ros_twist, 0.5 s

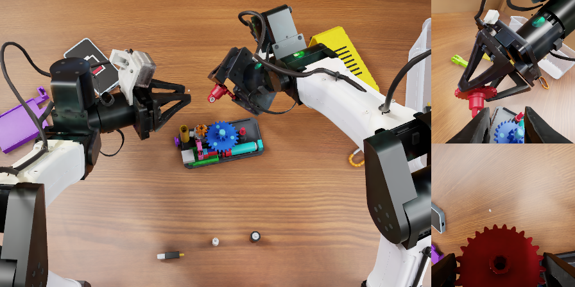R 403 -1 79, 23 55 -80, -42 -69 -59, 63. L 354 78 154, 36 -90 -23, -80 -43 42, 23. Camera 19 35 906, 31 -2 -95, -1 -100 1

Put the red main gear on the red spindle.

right_twist: {linear: {x: -0.023, y: 0.005, z: 0.033}, angular: {x: 0.58, y: 0.05, z: -0.34}}
right_gripper: {position: 0.021}
left_twist: {linear: {x: 0.000, y: 0.001, z: 0.000}, angular: {x: 0.00, y: 0.00, z: 0.00}}
left_gripper: {position: 0.024}
